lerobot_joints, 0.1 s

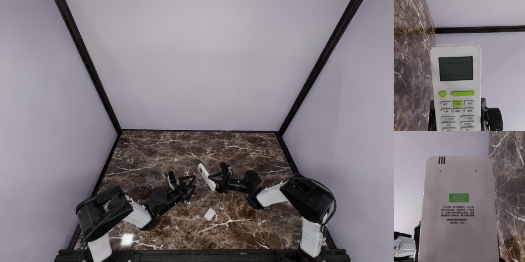R joints 42 115 42 72 -42 90, 295 -26 139, 18 98 0, -2 0 -100, 55. L joints -52 106 28 79 -1 -89, 280 55 146, 64 -77 1, 0 1 100, 94. Camera -88 60 874, 69 -2 -72, -1 -100 3
{"right_j1.pos": 42.3, "right_j2.pos": 115.5, "right_j3.pos": 42.4, "right_j4.pos": 72.5, "right_j5.pos": -41.9, "right_j6.pos": 90.3, "right_grip.pos": 58, "left_j1.pos": -51.7, "left_j2.pos": 105.8, "left_j3.pos": 27.7, "left_j4.pos": 78.7, "left_j5.pos": -1.4, "left_j6.pos": -89.4, "left_grip.pos": 99}

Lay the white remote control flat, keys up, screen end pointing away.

{"right_j1.pos": 42.4, "right_j2.pos": 114.3, "right_j3.pos": 41.9, "right_j4.pos": 71.9, "right_j5.pos": -41.7, "right_j6.pos": 89.5, "right_grip.pos": 46, "left_j1.pos": -51.7, "left_j2.pos": 105.8, "left_j3.pos": 27.7, "left_j4.pos": 78.7, "left_j5.pos": -1.4, "left_j6.pos": -89.4, "left_grip.pos": 100}
